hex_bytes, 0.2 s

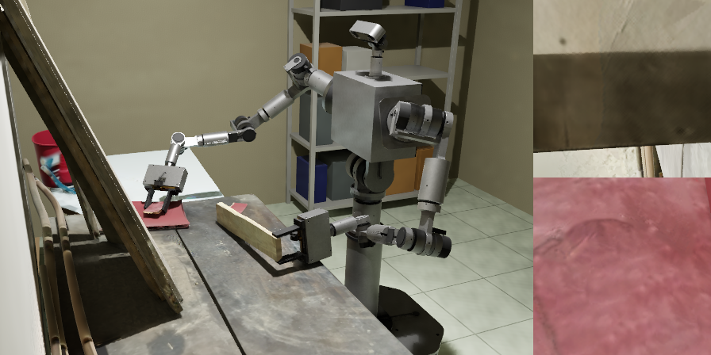R -392 804 1891, -20 64 -74, -97 0 26, 58. L 37 755 1484, -86 7 -50, 11 99 -5, 72. Camera 834, 0 34 94, 100 0 0

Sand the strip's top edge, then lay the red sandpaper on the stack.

80B8007F580080080000080080080080080080092C
